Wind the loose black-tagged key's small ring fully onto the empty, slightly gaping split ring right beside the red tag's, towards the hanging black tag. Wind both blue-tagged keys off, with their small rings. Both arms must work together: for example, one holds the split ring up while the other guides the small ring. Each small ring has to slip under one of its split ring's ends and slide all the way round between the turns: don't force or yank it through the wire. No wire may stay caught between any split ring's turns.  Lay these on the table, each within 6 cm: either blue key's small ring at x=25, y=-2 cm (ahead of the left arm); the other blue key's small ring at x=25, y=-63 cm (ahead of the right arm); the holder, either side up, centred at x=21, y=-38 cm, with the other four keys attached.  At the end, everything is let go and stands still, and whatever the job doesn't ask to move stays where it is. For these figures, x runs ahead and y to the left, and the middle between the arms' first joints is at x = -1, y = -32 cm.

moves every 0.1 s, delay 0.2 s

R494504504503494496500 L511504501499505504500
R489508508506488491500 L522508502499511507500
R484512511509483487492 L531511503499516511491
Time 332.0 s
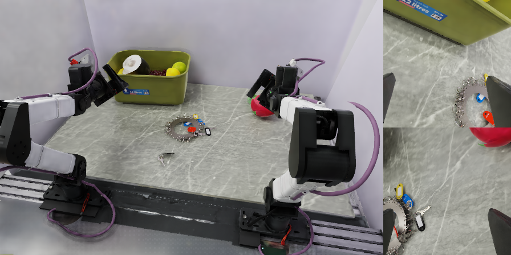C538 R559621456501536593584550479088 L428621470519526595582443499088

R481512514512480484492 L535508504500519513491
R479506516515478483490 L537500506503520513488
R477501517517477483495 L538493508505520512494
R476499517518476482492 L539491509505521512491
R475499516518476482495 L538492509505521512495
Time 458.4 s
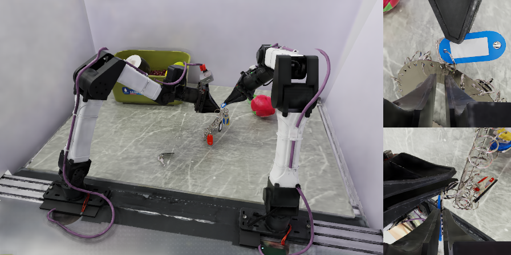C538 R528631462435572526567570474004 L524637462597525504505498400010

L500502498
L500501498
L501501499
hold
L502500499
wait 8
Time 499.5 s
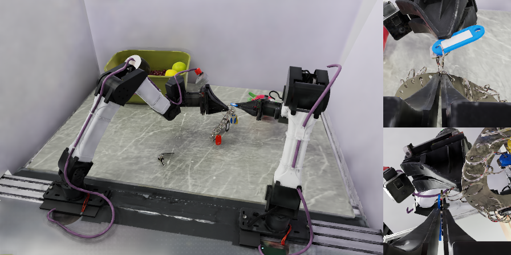C538 R538632463411509544489591460004 L531636462599492487487497401003

R504504500496503501497 L496505500
R504504500496503501497 L496505500
R504504500496503501497 L496505500
R504504500496503501497 L496505500
R504504500496503501497 L496505500
R504504500496503501497 L496505500
R504504500496503501497 L496505500
R504505500496503501497 L496505500
R504504500496503501497 L496505500
R504504500496503501497 L496505500
R505505500497503500497 L496505500
R506505500499503500497 L496505500
R507506500500503499497 L496505500
R508506500501503498497 L496505500
R509506500503503497497 L496505501
R510507501503503497497 L495505501
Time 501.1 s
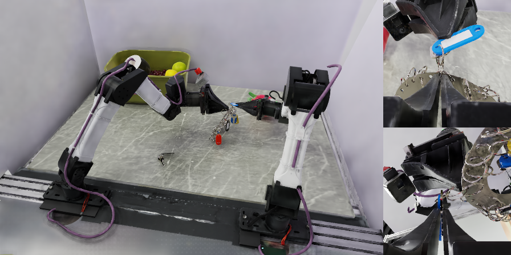C538 R538632463411509544489591460004 L531636462599492487487497401003

R508506502502503498497 L495504502
R508505502500504498497 L494504503
R507505503499504499497 L494504503
R507505503498504499497 L494504503
R506504503498504499497 L494504503
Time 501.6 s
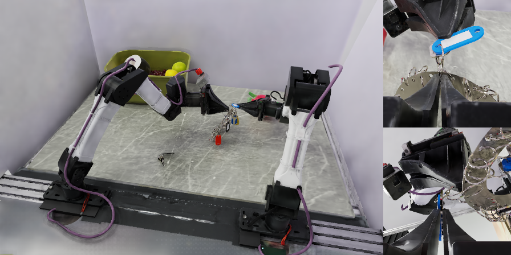C538 R539632462411508544491593464004 L532636461599492487486497401003

R506504503498504500497 L494504503
R506504503498504500497 L494504503
R506504503498504500497 L494504503
R506504503498504499497 L494504503
R506504503498504499497 L494504503
R506504503498504500497 L494504503
R506504503498504500497 L494504503
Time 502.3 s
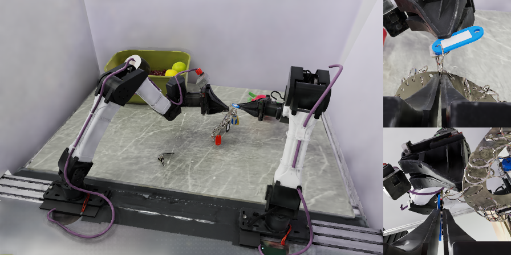C538 R539633462410509544492593465004 L532636461599492487486497401002

R506504503498504500497 L494504503
R505504504498504500497 L494504503
R505504505498504499497 L494504503
R504504507498504500497 L494504503
R504504508498504500497 L494504503
R503503509498504500497 L494504503
R503503510498504499497 L494504503
R503502510498504499497 L494504503
R502503509498504499497 L494504503
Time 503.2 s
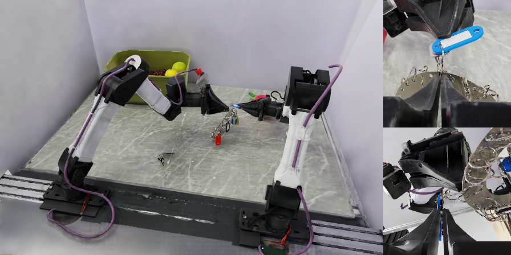C538 R540633462410508543491593465004 L532636461599492487487497401002

R502503508498504499497 L494504502
R502503507498504499497 L494504501
R502503507498504499497 L494504501
R502503507498504499497 L494504501
R502503507498504499497 L494504501
R502503507498504499497 L494504501
R502503507498504499497 L494504501
R502503507498504499497 L494504501
R502503507498504499497 L494504501
R502503507498504499497 L494504501
R502503507498504499497 L494504501
R503503507497504500497 L494504501
R505503507496504500497 L494504501
R506503506496504501497 L494504501
R507504506495504501497 L494504501
R509504506495505501497 L494504501
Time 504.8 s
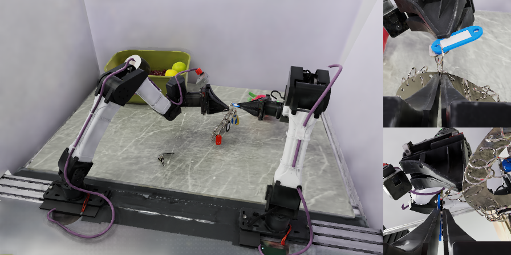C538 R540632463410508543491593464004 L532636461599492488487497401002

R510504505494505501497 L494504501
R511504505493505501497 L494504501
R512504505493505502497 L494504501
R512504505494505501497 L494504501
R512504505495506501497 L494504501
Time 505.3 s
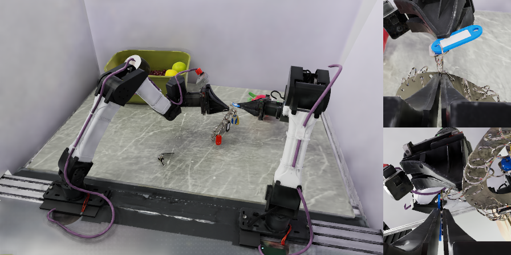C538 R540632463410508542490592462004 L532636461599492488487497401002

R512504505495506500497 L494504501
R512504506496506500497 L494504501
R512504506496506500497 L494504502
R512504506497506500497 L494504502
R512504506497506500497 L494504502
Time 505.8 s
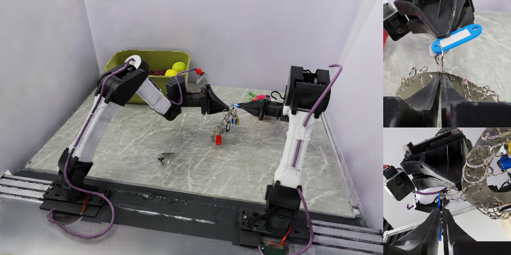C538 R540633463410508542490591460004 L532636461599492488487497401002

R512504506497506500497 L494504502
R512504506497506500497 L494504502
R512504506497506500497 L494504502
R512504506497506500497 L494504502
R512504506497506500497 L493504502
R512504506497506500497 L494505502
R512504506501506498497 L493504502
R513504507505506496497 L493504502
R513504507509506494497 L492504502
R514504508513506492497 L492504502
R514504508515506491497 L491504502
R514504508516506490497 L490504502
R514504508508507494497 L490504503
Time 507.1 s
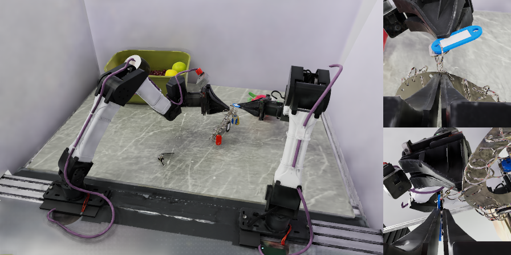C538 R540633463410508542492594466004 L532636461599492488487497401002

R514504509500508498497 L490505503
R513504509493509501497 L489504503
R513504509489509504497 L489505503
R513504509486510505497 L488505503
R514505509484510506497 L488505502
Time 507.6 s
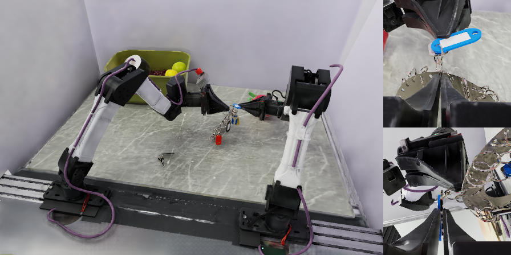C538 R541633463410508542495596472004 L532636461599492488487497401002

R513505508486510505497 L488506502
R513506508490510503497 L488507502
R513506507492509501497 L488507501499502503499
R513506507494509500497 L488507501499502503499
R513506507495509500497 L488508501499502503499
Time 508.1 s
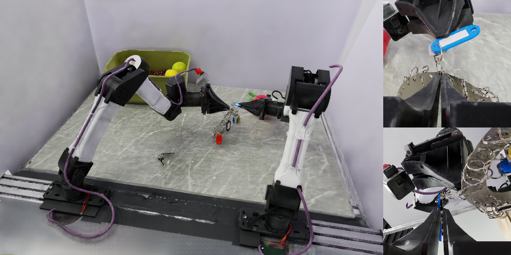C538 R541632463410507542490592462004 L532635462599491488488498401002

R513506507495509500497 L488507501499502503499
R513506507495509500497 L488508501499502503499
R513506507495509500497 L488507501499502503499
R513507507495509500497 L488508501499502503499
R513506507495509500497 L488508501498502503499
R513507507495509500497 L488508501498502503499
R513507507496509500497 L488508501498502503499
R513507507496509500497 L488508501498502503499
R509505506499508497497 L489508501498502503499
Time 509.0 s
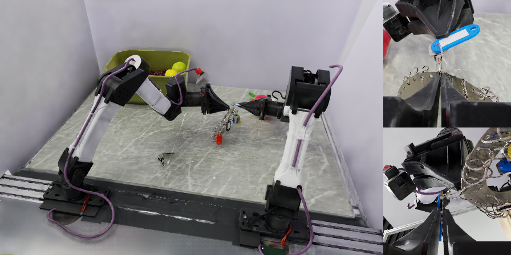C538 R541632463410507542489591461004 L532635462599491488488498401002

R504504504502506494497 L490508501498502503499
R500503502505505491497 L491508501498502503499
R496500501507504489497 L493506501499502502499
R495499501507503488497 L493505501
R493498501506501487497 L494505501
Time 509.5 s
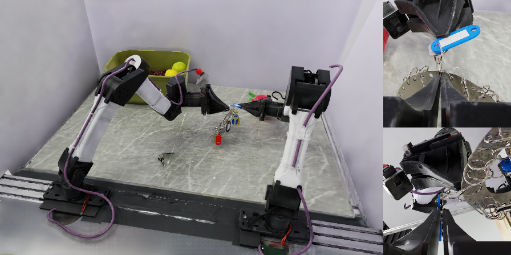C538 R541633463410509543491593463004 L532636461599492488488497401002

R491498500506499486497 L494505501
R489498499505498485497 L494505501
R488499498505498485497 L495505500
R487499496505497485497 L497505499
R488500495503497485497 L499506498
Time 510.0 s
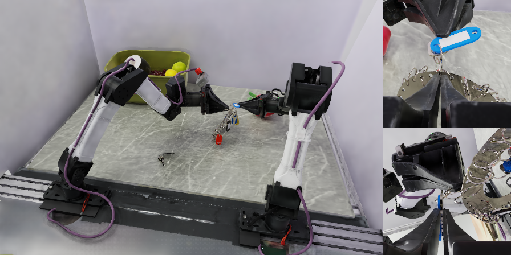C538 R540632464412516544503596471004 L532636462599492488488497401002

R489501495502496485497 L500507498
R490501494501496485497 L502507497
R490502494500495485497 L504508497
R491502493500496488497 L504508497
R491503493500497491497 L504508497
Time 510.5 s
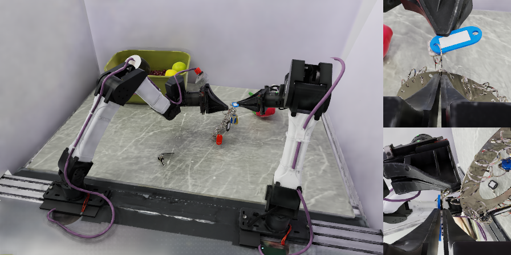C538 R540632464414527542518595474004 L531636463599492489488497401002

R491504493499497494497 L503509497
R491504494499498496497 L503508498
R491503495500498496497 L503507498
R490503495500498497497 L503507499
R490502495500498498497 L502506498
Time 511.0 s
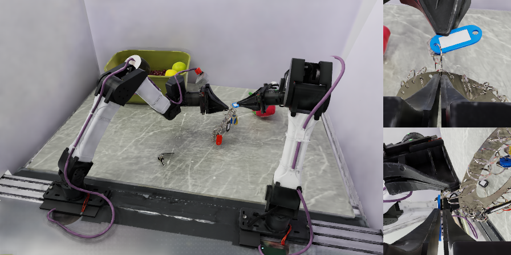C538 R540632464415533541524594475004 L531636462599492487487497401002

R491500495 L502504498
R492498495 L502501498
R494497495 L502500498
R494497495 L502500499
R494498496499498502497
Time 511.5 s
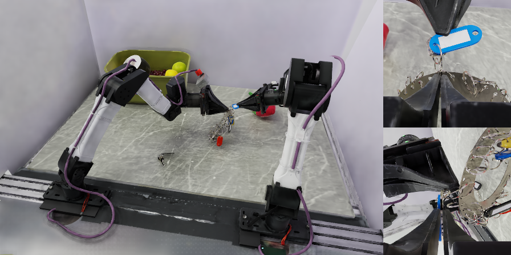C538 R540633464417537542528593475004 L532638462599493486486497401002

R495497497
R495497498
R495497498 L501500502
R495498498 L501500502
R496498498 L501500503
R496498498 L501500502
R496498498 L500500503
R496498498 L500500503
R496498498 L500500503
R496498498 L501500502
R496498498 L501500502
R497498498 L500500503
R497498498 L500500503
R497498499 L500499503
R498498499 L501499502
R498498499 L500499502
R498498499 L500499502
R499498499
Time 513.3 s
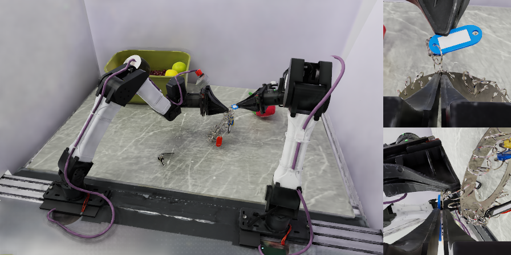C538 R539633463417537541529593476004 L531638462599493485485497401002

R499498499
R499499499
hold
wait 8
L500500500500500500514
L500500500500500500508
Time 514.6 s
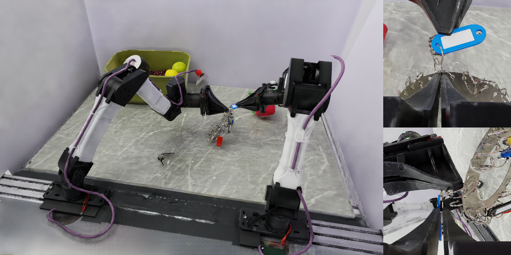C538 R539633463416536541528593476004 L531638462599493486486497401002

R501501501 L500500499500500500506
R511507507501505496497 L499500494501504500500
R516509509502506494497 L499500492501505500500
R514509509502506494497 L499500492501505500500
R512509508502505494497 L499500491501505500500
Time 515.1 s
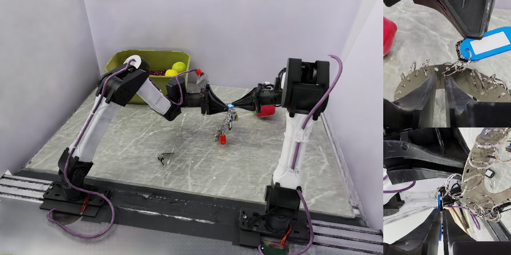C538 R534630461412531535524594475004 L532638464599493491491496400010

R509509507501504494497 L499500492501504500500
R505509504500503495497 L499500494501503500500
R503508503499502496497 L499500496
R502506501499502497497 L499500498
R501504500
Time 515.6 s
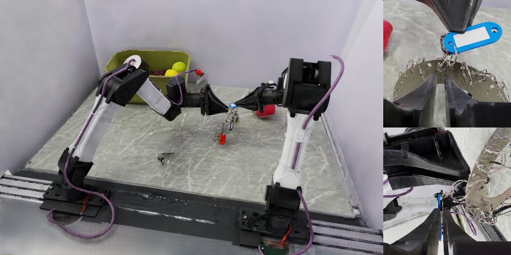C538 R537631462414533539526594476004 L532638463599493489488496401010

R500502500 L494500500500500500505
L489501501500500500505
R500498500 L489501501
R499497499 L491500501492499503500
R499497499 L492498505485497506500
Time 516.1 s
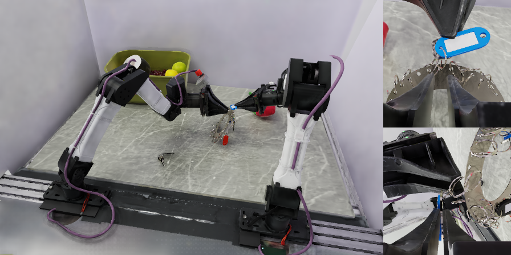C538 R538633463416536540528593475004 L531638462599493486486497401014

R499497499 L493497506479496508500
R499497499 L493496506474495510500
R499497499 L494492507472494511506
R499498499 L495488508471493511506
R499498499 L495486510471492511506
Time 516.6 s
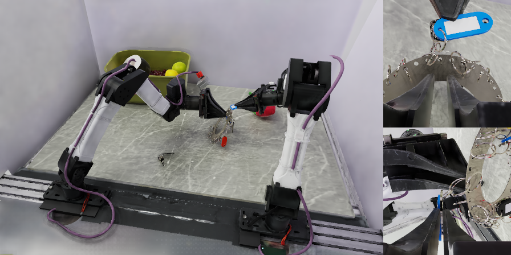C538 R538633463416536540528593475004 L530642461599499486487480403015

R499498499 L496486511471492511500
R499498499 L496484513471492511500
R500498499 L496483513472492510500
R500498499 L496482512472492510505
R499498499 L496482511472492510505
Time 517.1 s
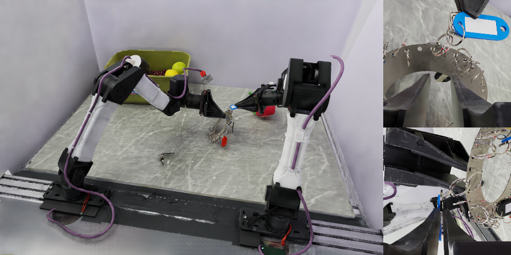C538 R538633463416536540528593475004 L530644462599510489496449414021

R499498499 L496482510472492511505
R500498499 L496481509472492511500
R500497500 L496481509472492511500
R500497500 L495482509472492511500
R500497500 L495483509472492511500
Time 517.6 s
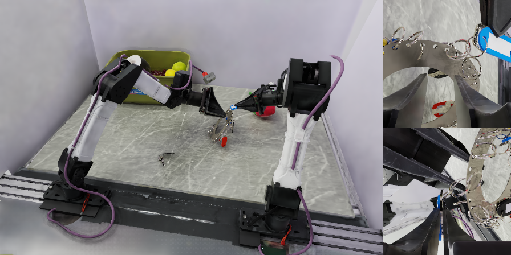C538 R538634463416536540528593474004 L530644463597521490509425435027

R500498500 L494485508472492511500
L494489508472493512506
L494493507471493512506
L494496506470493513506
L494503505469494513500
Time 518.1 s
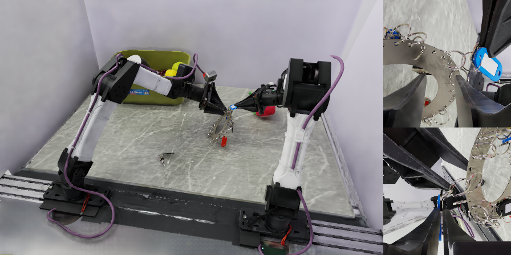C538 R538633463415536540527593475004 L530640465595529488522411460031

L493509503467494514500
L493512502466495515500
L492511501466495515505
L492507501466496514505
L492505499467496513505
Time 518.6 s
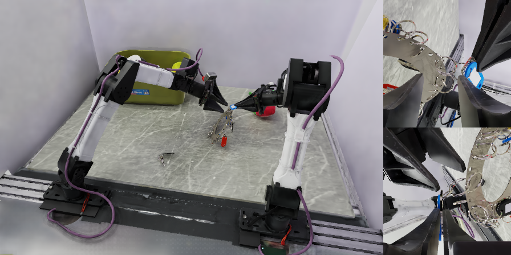C538 R538633463415536540527593475004 L530639468592537485536407489035

L492505498466496513500
L491505498466496513500
L492505498466496513500
L491504498473497510500
L491503497480498508500
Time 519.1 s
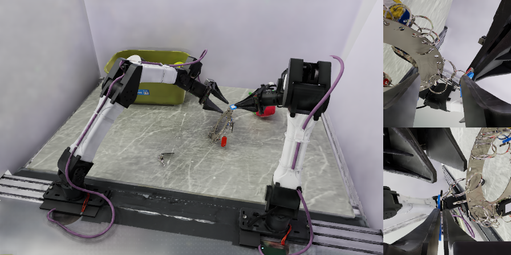C538 R538633462415536540527593474004 L530640469587543477547414519040

L492502496486499505500
L494500498490499503500
L495499499492499502500
L495499499493500501500
L496500500494500501500
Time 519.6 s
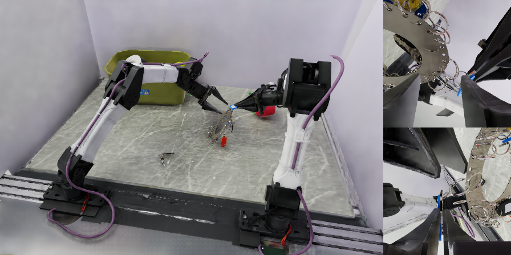C538 R538633463415536540527593475004 L529641468585545472552421533040

L497500501496500500500
hold
hold
hold
hold
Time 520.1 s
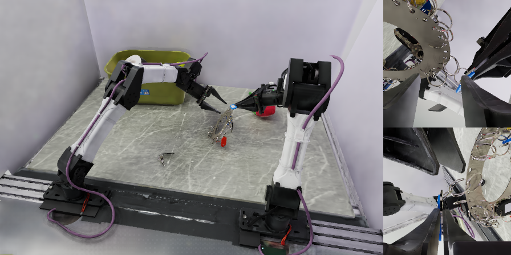C538 R538633463415536540527593475004 L528641469585544470553424538040

hold
L503504499501496502500
L506508500501492504500
L508511500502488506500
L511505502504485506500
L514490504508488503500
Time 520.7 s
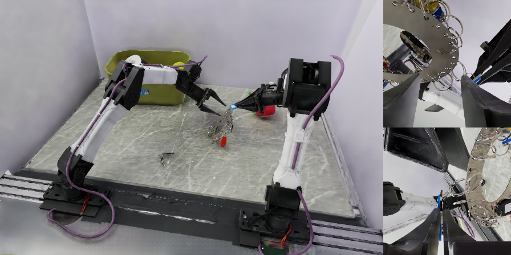C538 R538633463415536540527593475004 L527646468584545470554427542040

L518478504510492499500
L518473504511495497500
L516476504510497496500
L513477504510497497500
L513478504509498497500
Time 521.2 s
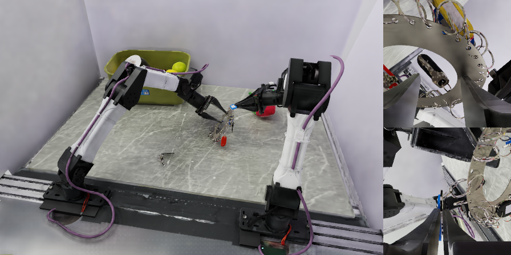C538 R538633463415535540527593475004 L530652468583551477555433549040

L515480503509498497500
L514480502509498497500
L513482502509498497500
L511483503508498497500
L509484503508498498500
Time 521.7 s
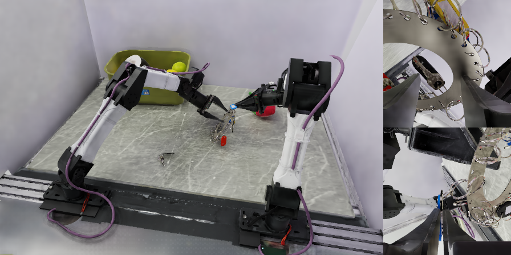C538 R538633463415535540527593475004 L531651468584550478554431549040

L509484503508498498500
L509484503508499498500
L508484502507499498494
L506484502506499498494
L504486501504499498495
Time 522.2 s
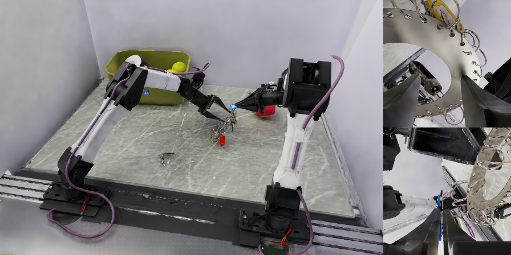C538 R538633463415535540527593475004 L532651468584551480554430548040

L501488501503500498500
L500492501
L499497501
L498501500499500500495
L498502500499500500495
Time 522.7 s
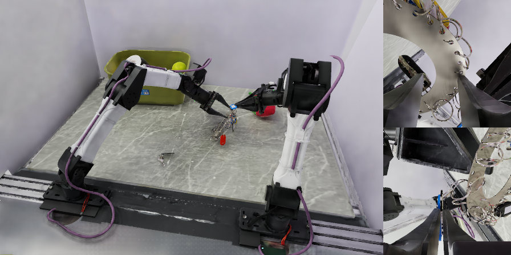C538 R538633463415535540527593475004 L534647468585550483552427544034

L498502500
L498502500
L499502499
L499502499
L499502499
L499502499
L499502498
L499502498
L499502498
L499502498499501500489
L499502498499501500489
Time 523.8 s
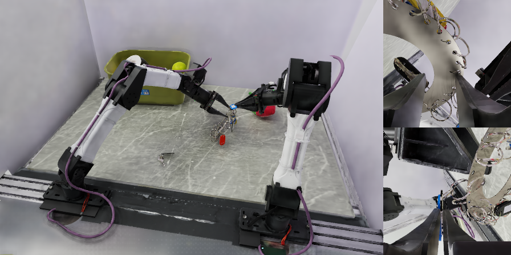C538 R538633463415535540527593475004 L534647468585550484552427544030

L499501499499501500492
L500501498
L500502498
L500502499
L499502500500500501491
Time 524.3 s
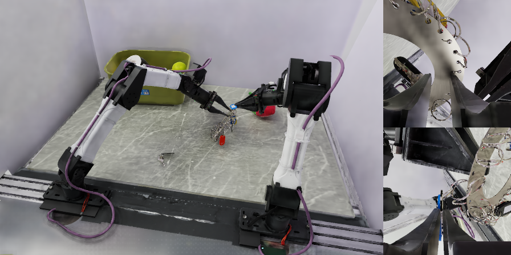C538 R538633463415535540527593475004 L534647468585550483552427544019

L499502500500500501491
L500502500500500501494
hold
hold
hold
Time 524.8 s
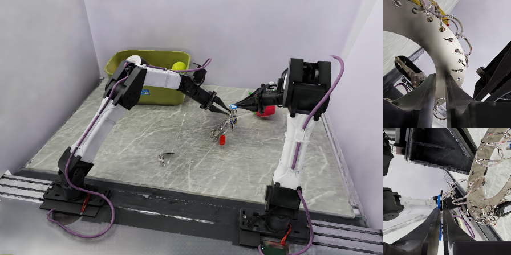C538 R538633463415535540527593475004 L534647468585550483552427544010

hold
hold
hold
hold
L501499502501500500520
L502499502501500500520
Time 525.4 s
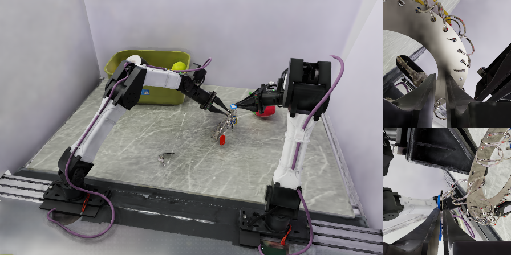C538 R538633463415535540527593475004 L534647468585550482552428545010

L502498503501500500533
L502499503500500500519
L502502502500499500523
L502504501499499501511
L501507500499499501508
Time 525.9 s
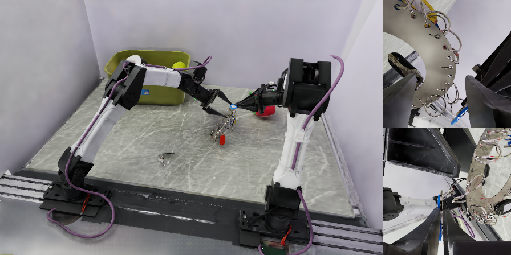C538 R538633463415535540527593475004 L535644468585549483552426543049

L500507501
L500507502
L500507502
L500507501
L500507501
L500507501
L500506501
L500506501
L500506501
L500506500
L500506500
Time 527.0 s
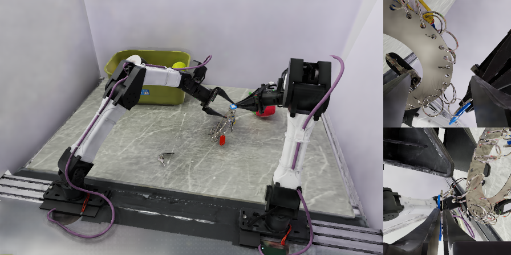C538 R538633463415535540527593475004 L535644469585549483551426543058

L500506499
L499506499
L499504499
hold
hold
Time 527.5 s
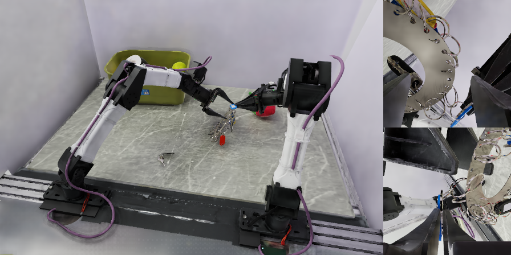C538 R538633463415535540527593475004 L535645469585550483551427544058

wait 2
L503500500500504499500
L505500499500508498500
L507500498500512497500
L506496494500515495500
L502492490499513496494
L499490489499510497494
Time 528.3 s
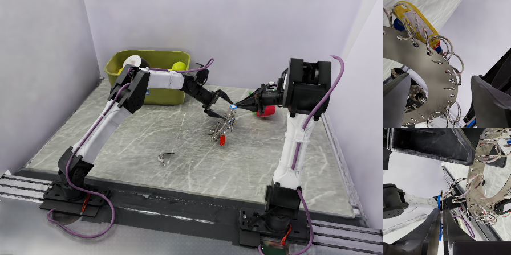C538 R538633463415535540527593475004 L537649471585550481553426542058

L497489489499507498495
L497488492499505497500
L498488493500504497500
L499488494500504497500
L499489494500504498492
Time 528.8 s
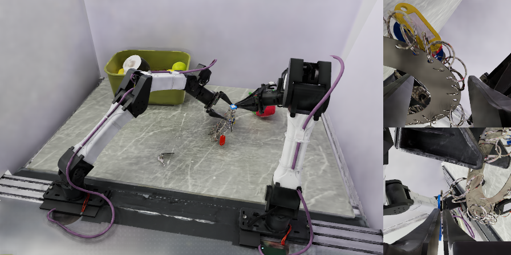C538 R538633463415535540527593475004 L538649470584549475555426539053

L499490496500503498492
L500491499501502498494
L500495500
L500497500
L501498501
